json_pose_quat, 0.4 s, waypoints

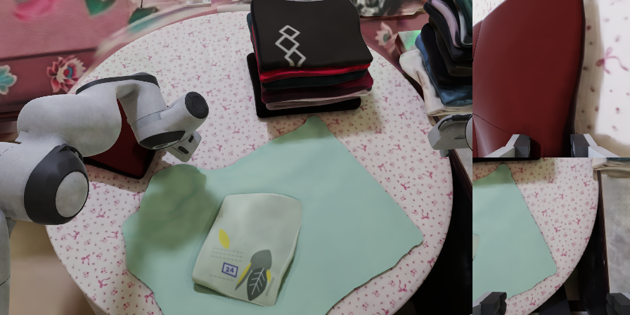R 337 -469 331, 4 1 -100, -4 -100 -1, 78. L 629 217 64, 26 49 -83, -42 -72 -55, 30. Camera -83 69 1060, 53 -7 -84, -13 -99 0
{"right": {"position": [0.337, -0.469, 0.331], "rotation": [0.005, -1.000, 0.022, -0.018], "gripper": 0.078}, "left": {"position": [0.629, 0.217, 0.064], "rotation": [0.282, -0.925, 0.246, -0.066], "gripper": 0.030}}

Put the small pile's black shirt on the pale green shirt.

{"left": {"position": [0.630, 0.207, 0.131], "rotation": [0.362, -0.898, 0.232, -0.090], "gripper": 0.000}}
